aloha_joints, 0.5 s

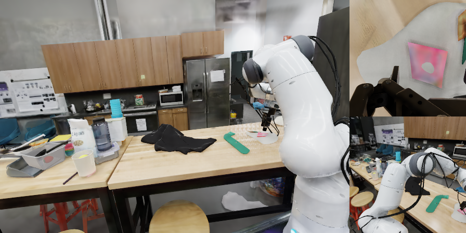R joints 1 30 -46 -104 39 122 67, 528 -371 62, 14 14 -98, 76 -64 1, 88. Camera -216 455 451, 94 -24 -25, -27 -96 -9
[0.023, 0.529, -0.798, -1.809, 0.681, 2.122, 1.176, 1.00]

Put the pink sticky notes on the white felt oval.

[0.166, 0.307, -0.915, -1.865, 0.485, 2.036, 1.329, 1.00]
